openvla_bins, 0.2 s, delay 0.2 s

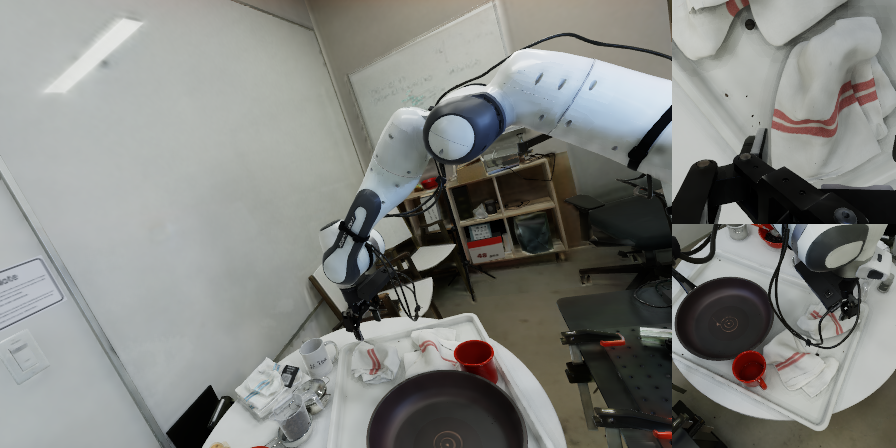R 100 314 958, 35 91 21, -62 39 -68, 89. Camera 649, -34 -92 -21

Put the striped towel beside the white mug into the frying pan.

134 145 132 129 130 128 255
